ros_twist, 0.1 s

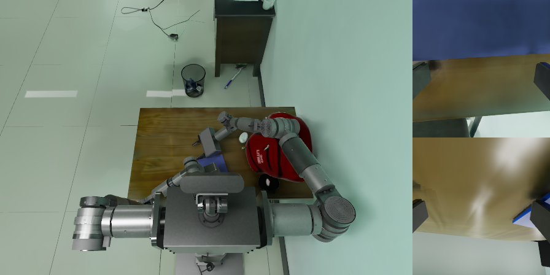R 470 72 20, -13 67 -73, -96 -27 -7, 80. L 283 -12 36, 1 -33 -94, 29 -90 32, 80. Camera -155 16 1344, 48 0 -88, -1 -100 0

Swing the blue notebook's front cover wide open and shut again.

right_twist: {linear: {x: -0.008, y: 0.000, z: -0.002}, angular: {x: 0.00, y: 0.00, z: 0.00}}
right_gripper: {position: 0.080}
left_twist: {linear: {x: -0.017, y: 0.006, z: 0.075}, angular: {x: -0.11, y: -0.61, z: -0.01}}
left_gripper: {position: 0.080}
